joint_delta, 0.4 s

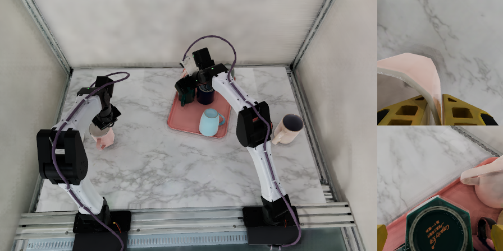R joints 25 142 132 -41 -11 -14, 561 -15 118, 48 43 -76, 66 -75 -1, 92. L joints -3 102 77 -56 -11 -44, 362 312 102, 18 17 -97, 66 -75 -1, 8. Camera -152 13 967, 50 -3 -87, -3 -100 1

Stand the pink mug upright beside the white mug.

R501522494522502507501 L490531463545505520492
